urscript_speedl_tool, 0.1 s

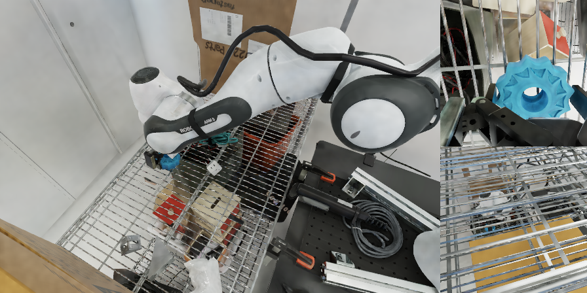R -179 661 466, 0 100 0, -53 0 -85, 88. Camera 679, 0 78 62, 100 0 0

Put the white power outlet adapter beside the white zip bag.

speedl(in_tool([0.016, -0.006, -0.162, 0.00, -0.05, 0.06]), a=5)
rq_move(0)
